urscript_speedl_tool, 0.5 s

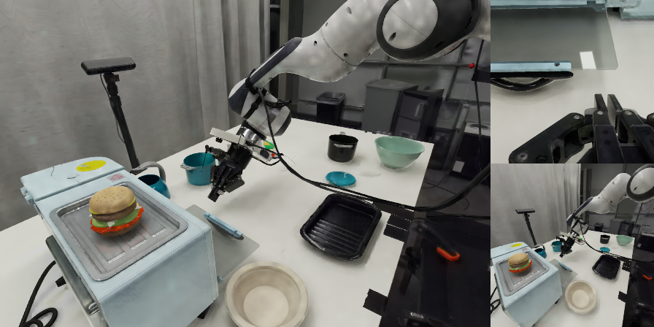R -104 433 637, -53 63 -56, -73 -1 69, 9. Camera 488, -1 46 89, 100 3 0

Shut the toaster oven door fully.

speedl(in_tool([0.021, 0.000, 0.064, 0.00, 0.00, 0.00]), a=5)
rq_move(227)
